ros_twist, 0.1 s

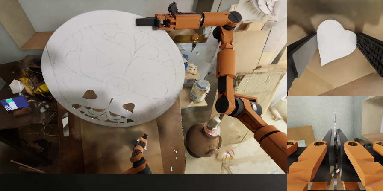R 551 8 608, -7 100 -1, 99 7 -13, 2. L 402 6 -38, 54 -5 -84, 72 -49 49, 59. Base. Camera 57 -1 789, 66 -1 -75, 0 -100 1

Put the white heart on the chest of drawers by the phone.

right_twist: {linear: {x: 0.000, y: 0.000, z: 0.000}, angular: {x: 0.00, y: 0.00, z: 0.00}}
right_gripper: {position: 0.000}
left_twist: {linear: {x: -0.001, y: 0.011, z: 0.008}, angular: {x: -0.54, y: 0.33, z: -0.35}}
left_gripper: {position: 0.055}
cmd_vel: {linear: {x: 0.000, y: 0.000}, angular: {z: 0.00}}
